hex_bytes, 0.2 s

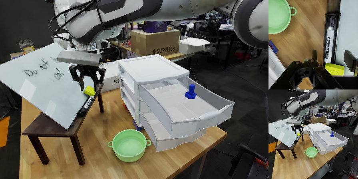R -202 306 557, -12 99 0, -99 -12 8, 55. Camera 594, -2 49 87, 100 4 0

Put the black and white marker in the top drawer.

82C83F8EC8297F8829AD5
